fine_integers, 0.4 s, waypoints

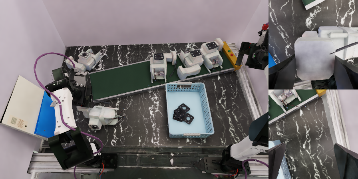R 399 -395 262, 68 -16 -72, -23 -97 0, 89. L 238 373 145, 41 -16 -90, -16 -98 10, 59. Camera -182 65 968, 52 7 -85, 5 -100 -5
39856,-39491,26206,28137,-3246,11432,8922,23774,37318,14506,29308,-2016,6472,5947

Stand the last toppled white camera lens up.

39849,-39472,26201,28152,-3256,11403,8948,23167,35355,17391,29203,-2720,6425,1812
